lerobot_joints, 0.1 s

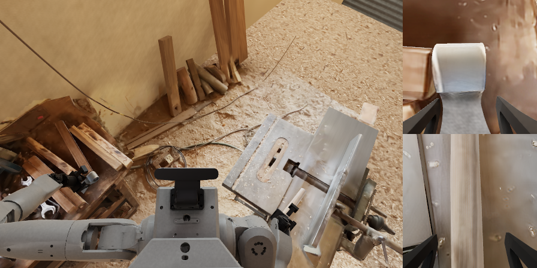R joints 52 -5 -31 130 -59 -48 -41, 150 -509 53, 29 -41 -87, -72 -69 8, 69. L joints -3 97 -47 -91 53 -2 32, 373 594 61, 29 -36 -89, -76 -65 1, 57. Camera -95 -22 1397, 50 -3 -86, -2 -100 3
{"right_j1.pos": 52.4, "right_j2.pos": -5.3, "right_j3.pos": -31.2, "right_j4.pos": 130.3, "right_j5.pos": -58.5, "right_j6.pos": -48.0, "right_j7.pos": -41.1, "right_grip.pos": 76, "left_j1.pos": -3.4, "left_j2.pos": 97.3, "left_j3.pos": -47.3, "left_j4.pos": -91.1, "left_j5.pos": 52.8, "left_j6.pos": -1.8, "left_j7.pos": 32.1, "left_grip.pos": 63}

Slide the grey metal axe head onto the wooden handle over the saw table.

{"right_j1.pos": 52.7, "right_j2.pos": -5.8, "right_j3.pos": -30.1, "right_j4.pos": 129.1, "right_j5.pos": -57.2, "right_j6.pos": -46.0, "right_j7.pos": -39.5, "right_grip.pos": 76, "left_j1.pos": -3.6, "left_j2.pos": 96.3, "left_j3.pos": -47.1, "left_j4.pos": -91.0, "left_j5.pos": 52.2, "left_j6.pos": -0.8, "left_j7.pos": 31.4, "left_grip.pos": 64}
